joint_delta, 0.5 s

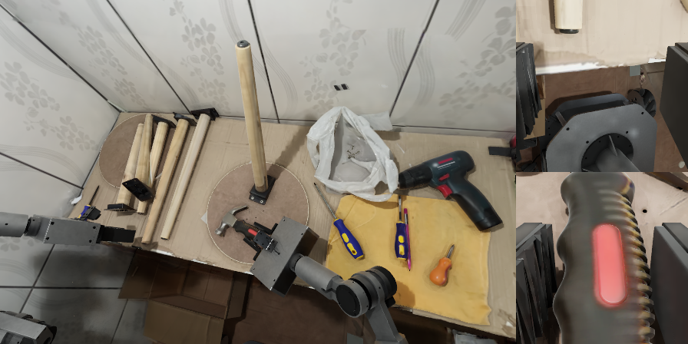R joints 155 -86 -108 -40 70 54 -48, 568 41 39, 30 74 -60, 93 -37 0, 36. L joints 33 76 -98 -86 -49 119 -41, 497 336 142, 14 -42 -90, -1 -91 42, 49. Camera 492 -126 681, 35 28 -90, 21 -95 -21

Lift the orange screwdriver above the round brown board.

R496492518507494497485513 L500500500500500500500501
